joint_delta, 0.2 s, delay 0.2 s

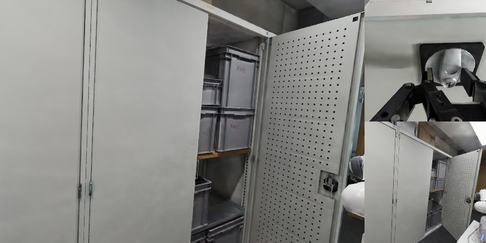R joints -69 63 -19 -60 67 41 -49, 299 -464 235, 45 89 -2, 4 1 100, 43. Camera -141 988 650, 80 -59 -8, -58 -81 7

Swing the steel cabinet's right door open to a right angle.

R429521513563555476555544
